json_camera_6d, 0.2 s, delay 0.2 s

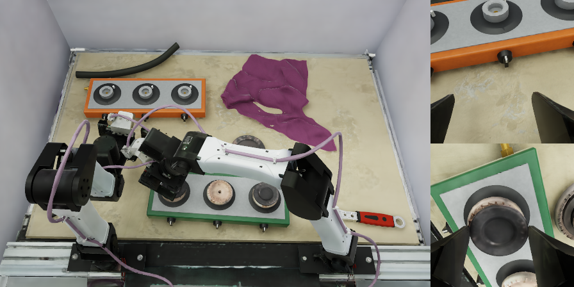R -122 110 934, -41 30 86, 39 -80 46, 69. L -256 -40 1044, 14 -74 66, 98 18 -1, 88. Camera 962, 1 -49 -87
{"right": {"position": [-0.122, 0.110, 0.934], "rotation": [-0.825, -0.523, -0.213, 0.387, -0.798, 0.462], "gripper": 0.069}, "left": {"position": [-0.256, -0.040, 1.044], "rotation": [0.112, -0.654, -0.748, 0.984, 0.178, -0.008], "gripper": 0.088}}

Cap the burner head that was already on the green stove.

{"right": {"position": [-0.125, 0.111, 0.934], "rotation": [-0.822, -0.524, -0.224, 0.384, -0.800, 0.461], "gripper": 0.056}, "left": {"position": [-0.256, -0.040, 1.044], "rotation": [0.112, -0.653, -0.749, 0.984, 0.178, -0.008], "gripper": 0.088}}
